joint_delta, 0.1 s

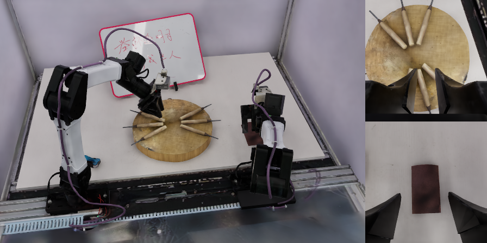R joints -20 32 12 -17 -16 -12, 218 -339 67, 82 0 -58, 0 -100 1, 85. L joints -34 98 75 -42 47 62, 255 7 146, -19 -76 -62, -96 27 -5, 28. Camera -739 62 1041, 72 -10 -69, -13 -99 0

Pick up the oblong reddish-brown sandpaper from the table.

R501500501497497501500 L448618657323533628499
